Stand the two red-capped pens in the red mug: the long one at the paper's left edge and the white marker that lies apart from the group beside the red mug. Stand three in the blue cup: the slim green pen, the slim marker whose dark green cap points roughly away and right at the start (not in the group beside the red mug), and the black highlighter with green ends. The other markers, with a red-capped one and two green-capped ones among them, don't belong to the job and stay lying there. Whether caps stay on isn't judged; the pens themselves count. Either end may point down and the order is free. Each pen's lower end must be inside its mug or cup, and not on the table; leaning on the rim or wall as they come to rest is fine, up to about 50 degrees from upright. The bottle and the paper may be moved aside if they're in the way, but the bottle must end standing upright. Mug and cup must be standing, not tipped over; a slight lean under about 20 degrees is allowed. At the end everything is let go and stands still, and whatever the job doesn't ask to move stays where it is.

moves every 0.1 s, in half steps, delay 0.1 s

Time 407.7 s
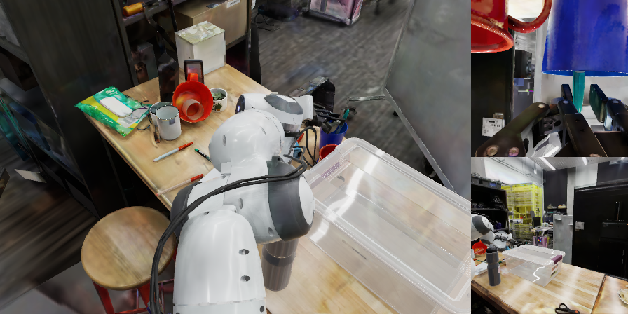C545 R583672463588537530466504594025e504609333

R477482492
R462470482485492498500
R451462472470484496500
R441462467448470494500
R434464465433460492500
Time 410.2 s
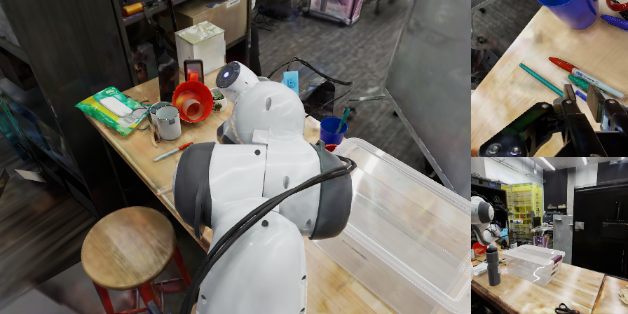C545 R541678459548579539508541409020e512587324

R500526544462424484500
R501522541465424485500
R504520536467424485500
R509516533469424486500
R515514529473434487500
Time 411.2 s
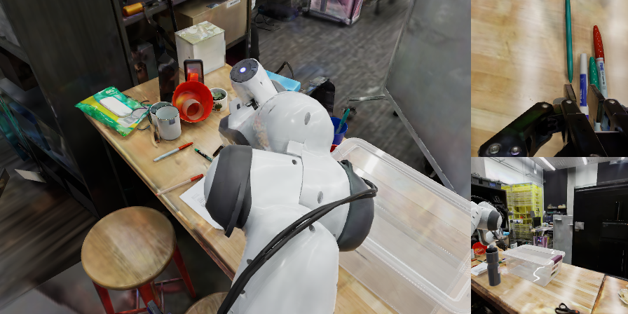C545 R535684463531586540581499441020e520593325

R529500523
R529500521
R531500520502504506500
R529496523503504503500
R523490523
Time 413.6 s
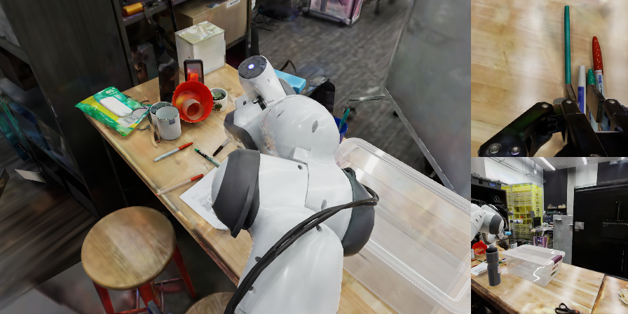C545 R539684466530587540580500440020e522597326

hold
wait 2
R503514512
R506528521
R511546530
R513558538502498501500
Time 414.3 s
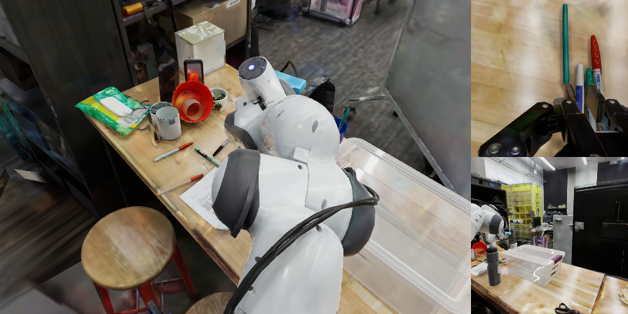C545 R540686465530587539580499440020e522598327

R513562544
R513552544
R512544542
R509534539
R508524535
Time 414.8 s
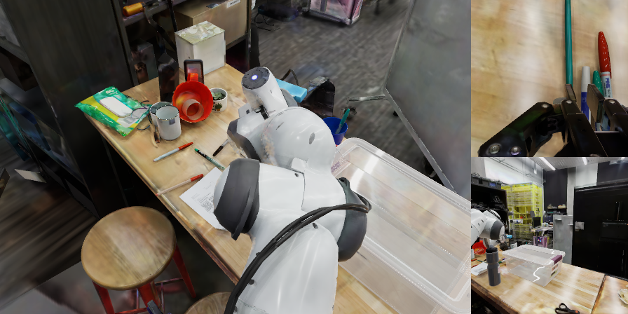C545 R541694468530587539580499440020e522605329

R507522531
R506522529
R508524527
R508526527
R508528527
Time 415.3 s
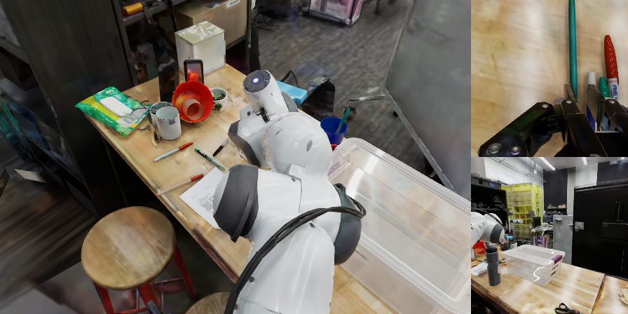C545 R542696470530587540580500440020e521610331

R507526525
R506520521
R507518517
R506516515
R506512515
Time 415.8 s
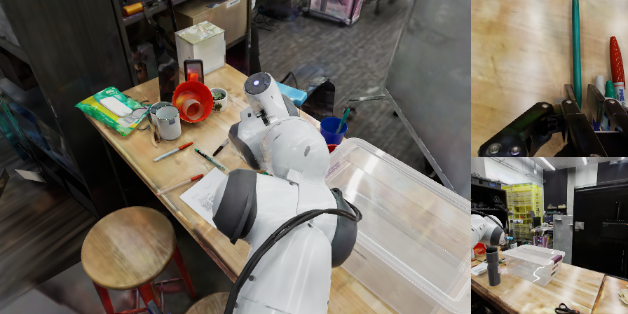C545 R542698471530587540580500441020e521613332

R506510515
R506506515
R508500514
R507500509
R505500505
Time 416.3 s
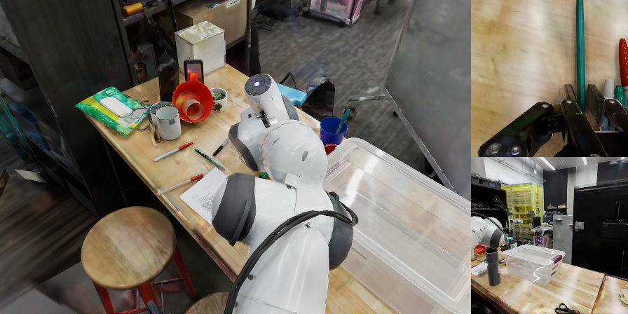C545 R543700473529587541581500441020e520616332

hold
hold
hold
hold
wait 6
R499500496498500501480
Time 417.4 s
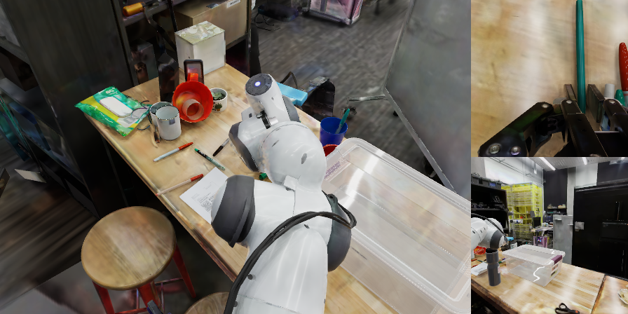C545 R543700474529586541581500441020e520617332

R499500496498500501480
R499500498498500501482
R499500498499500502493
R499500498499500502493
R499500498501500502493
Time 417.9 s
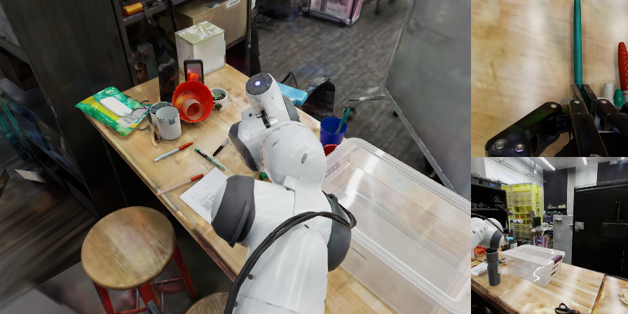C545 R543700473529587540581500441008e520617332

R498500501
R498500501
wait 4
R500484500
R499470498502502501493
R503444495508516506493
R507418494513530511493
R515386487523548516493
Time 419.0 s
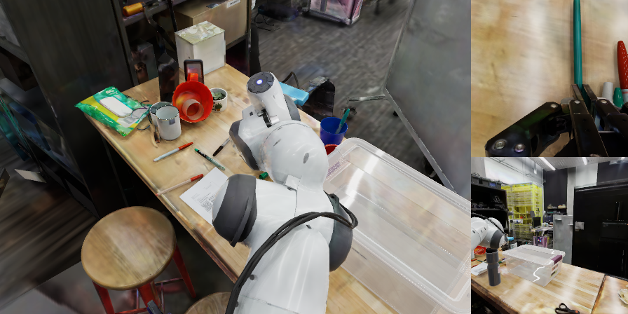C545 R543697473528587541578504437008e521614332

R522368481531562520493
R530362473534572524493
R536364465537580527493
R539372462540582530493
R542382463542584532493
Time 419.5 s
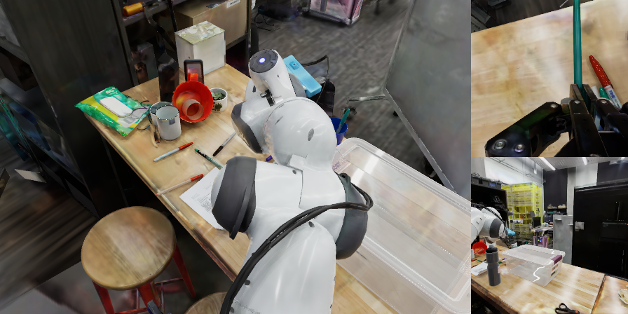C545 R547675472532584545541530414008e521599327

R542392463543584534493
R540400466543584534493
R537408471545584533493
R536412473547584534493
R533416476547584534493
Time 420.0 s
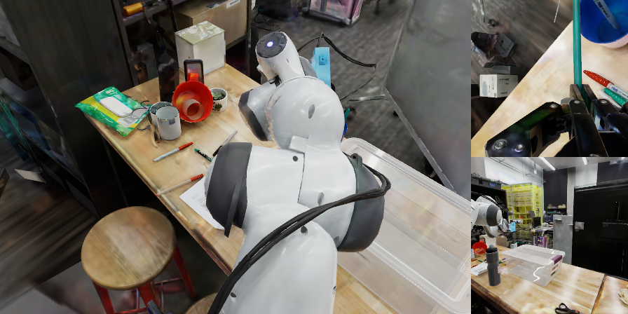C545 R555660467538580547484556419008e520587322

R533420476547582534493
R533424478550582536493
R534428480552580535493
R532432481552580535493
R531436483552580535493
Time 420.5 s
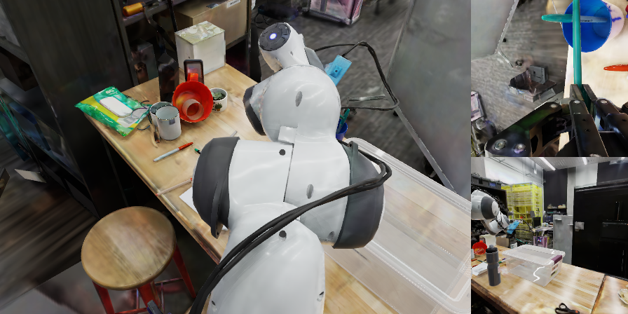C545 R561651463544576548436564458008e516581319

R527438484553578535493
R525438487553578535493
R523442487555578534493
R521442488555578534493
R520446488557576534493
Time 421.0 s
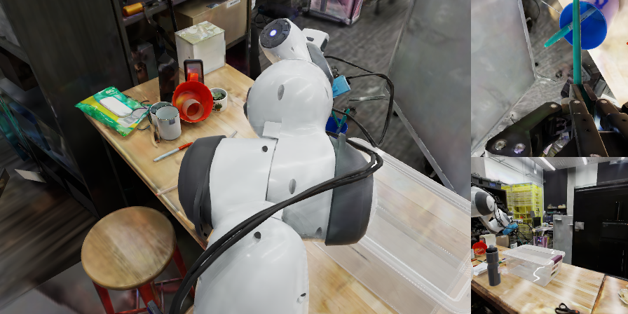C545 R566646461551573546415550516008e513578318

R518446491557576532493
R514450492557574532493
R513452494556572530493
R512456497551564525493
R510462499543556521493
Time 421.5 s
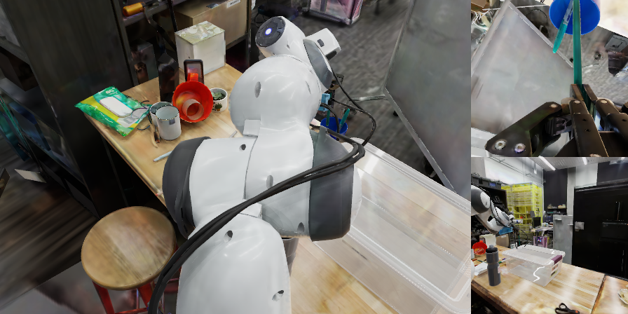C545 R569642459557569544427519565008e509577318

R507468502533542515493
R506472507527532509493
R507472509519520503493
R505472511515512500493
R505470511510508497493
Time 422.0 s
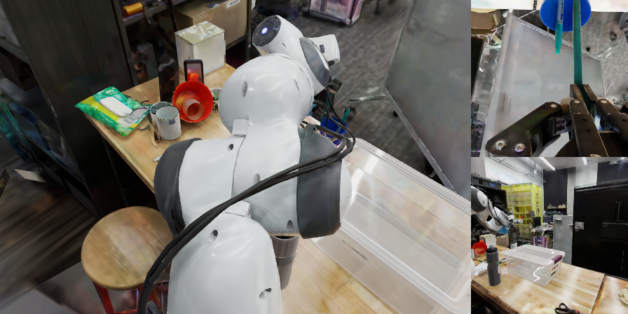C545 R570642458559569542439504579008e506577318

R503468512510506497493
R503468512509506495493
R503468512507506496493
R501472512507504496493
R501480510
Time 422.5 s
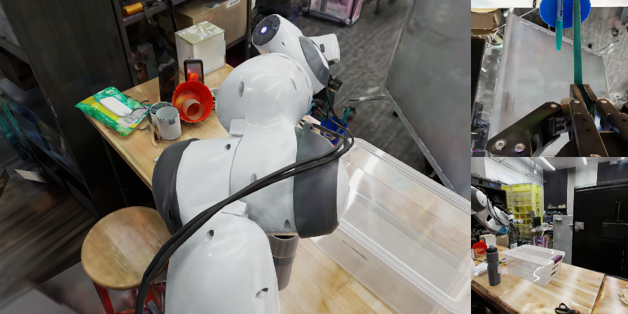C545 R570639459560568542441502580008e506577318

R502490506
R503498503
R504502501
R504502501
hold
